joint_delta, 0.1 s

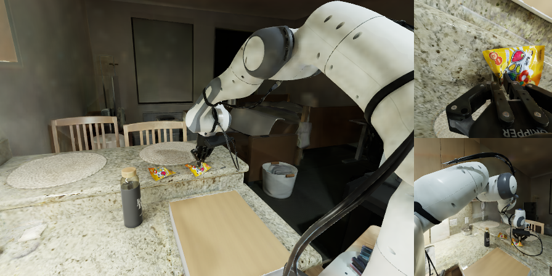R joints -8 55 -1 -81 8 148 -20, 765 -106 26, 20 2 -98, -11 99 0, 16. Camera -4 403 443, 78 -55 -30, -57 -82 2

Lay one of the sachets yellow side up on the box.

R506443492444501499519484
